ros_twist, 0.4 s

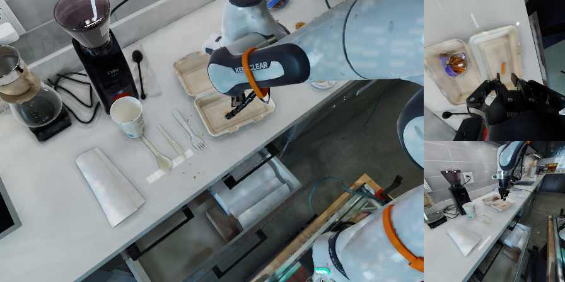R 507 -51 88, 0 0 -100, -88 47 0, 34. Camera 149 327 836, 34 -29 -89, -63 -77 0

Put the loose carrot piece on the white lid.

twist: {linear: {x: -0.003, y: 0.002, z: -0.074}, angular: {x: -0.02, y: 0.01, z: 0.06}}
gripper: {position: 0.019}
